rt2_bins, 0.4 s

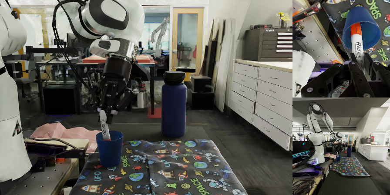R 246 81 135, -20 -41 -89, 93 -36 -4, 20. Camera 363 -539 325, -1 98 -21, 100 1 0

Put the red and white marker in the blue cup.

0 128 128 123 128 128 127 255
